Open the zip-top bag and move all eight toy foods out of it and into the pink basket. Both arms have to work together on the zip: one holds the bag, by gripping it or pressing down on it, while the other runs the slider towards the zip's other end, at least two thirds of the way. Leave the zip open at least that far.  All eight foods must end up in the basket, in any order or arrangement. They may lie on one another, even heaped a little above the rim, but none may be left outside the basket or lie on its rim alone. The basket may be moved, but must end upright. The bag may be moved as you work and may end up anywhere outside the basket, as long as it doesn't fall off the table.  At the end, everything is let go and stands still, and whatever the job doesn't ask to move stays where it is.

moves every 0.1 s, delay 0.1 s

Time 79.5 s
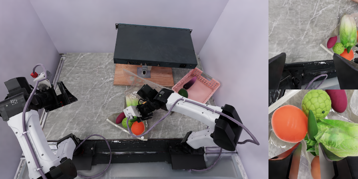C560 R512691314449584483455491589032 L427652322526572564589456513088

R483483505504496509500
R484483505504497509500
R487486505504498508500
R491490504503499506500
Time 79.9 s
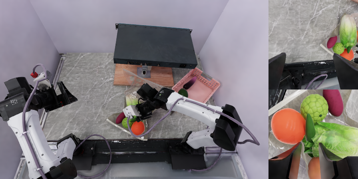C560 R510689315446582482453488588032 L427652322526572564589456513088

R495493503503500504500
R498495502
R499496501
hold
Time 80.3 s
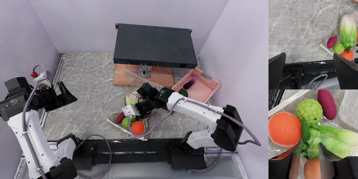C560 R508687316442580484453484587032 L427652322526572564589456513088

R502502500
R502503500
R502503499
R502503500
R502503500
R502503500
R502503500
R502503500
R502503500
R499511495499500498496
R497519489
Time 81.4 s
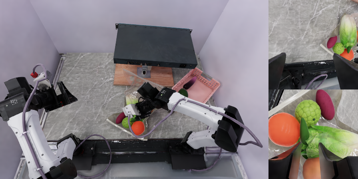C560 R508687316441579485454482587032 L427652322526572564589456513088

R492526487
R488530488
R484527495
R483524499
